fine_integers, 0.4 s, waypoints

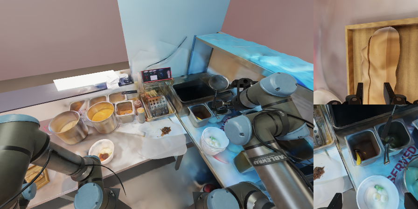R 380 -369 441, 50 -1 -87, -2 -100 0, 87. L 73 814 82, 46 43 -78, -56 -54 -62, 32. Camera -81 -22 935, 70 4 -71, 4 -100 -1
38008,-36934,44130,30309,-310,8061,8729,7317,81362,8236,-23022,9822,-3544,3215

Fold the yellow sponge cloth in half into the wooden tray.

38009,-36933,44131,30309,-310,8061,8732,8127,84209,13224,-27389,11713,-1068,5726
